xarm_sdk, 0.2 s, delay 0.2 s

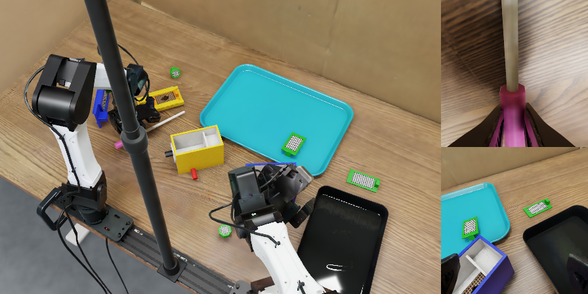R 255 -178 174, 87 -25 -43, -33 -93 -13, 90. L 237 325 28, -10 5 -99, -37 -93 -1, 18. Camera -259 -285 1067, 48 29 -83, 51 -86 -1
right.set_servo_cartesian([255.4, -178.4, 174.0, -163.0, -63.2, -34.9])
right.set_gripper_position(850)
left.set_servo_cartesian([237.0, 325.4, 27.7, -179.3, 6.2, -21.9])
left.set_gripper_position(166)

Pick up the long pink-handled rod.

right.set_servo_cartesian([257.4, -177.4, 185.2, -158.9, -64.2, -39.3])
left.set_servo_cartesian([225.3, 325.3, 17.5, -180.1, 9.3, -21.8])
left.set_gripper_position(0)
